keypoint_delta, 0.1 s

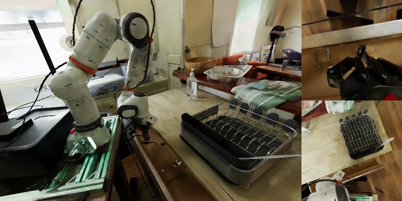R -98 599 615, -2 100 -1, -27 0 96, 20. Camera 497, -5 44 90, 99 11 0

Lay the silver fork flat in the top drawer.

R506539498503500521509500482
